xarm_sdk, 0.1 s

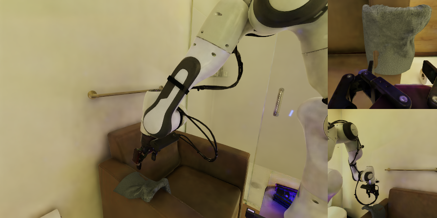R 557 149 57, 15 1 -99, -3 100 0, 87. Camera 125 533 440, 64 -74 -21, -75 -66 3
arm.set_servo_cartesian([557.3, 149.4, 56.9, 179.8, 8.9, -178.3])
arm.set_gripper_position(837)

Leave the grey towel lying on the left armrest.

arm.set_servo_cartesian([549.5, 149.1, 78.8, 179.8, 9.1, -177.8])
arm.set_gripper_position(850)
